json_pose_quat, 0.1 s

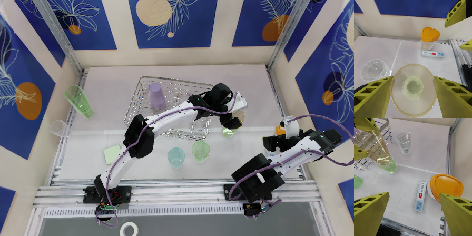R 184 -417 171, 68 18 -71, 24 -97 -1, 93. L 289 -270 171, 9 -80 -59, -99 -12 1, 72. Camera -191 -7 950, 52 0 -85, -2 -100 -1
{"right": {"position": [0.184, -0.417, 0.171], "rotation": [0.050, -0.918, -0.112, -0.376], "gripper": 0.093}, "left": {"position": [0.289, -0.270, 0.171], "rotation": [0.303, 0.669, -0.590, 0.336], "gripper": 0.072}}

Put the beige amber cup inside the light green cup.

{"right": {"rotation": [0.049, -0.919, -0.112, -0.375]}, "left": {"position": [0.290, -0.266, 0.163], "rotation": [0.301, 0.671, -0.590, 0.334], "gripper": 0.032}}
